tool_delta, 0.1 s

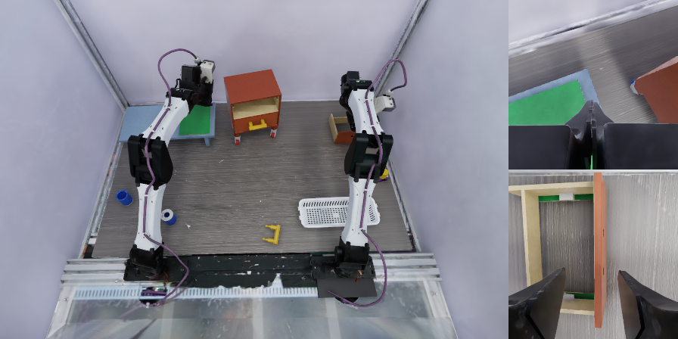R 402 810 678, 66 73 14, 5 14 -99, 48. L -186 774 785, 23 59 78, 96 0 -28, 0. Camera 929, -1 86 51, 100 1 0

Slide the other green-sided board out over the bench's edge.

R493500514499499497501 L487502524500498500500
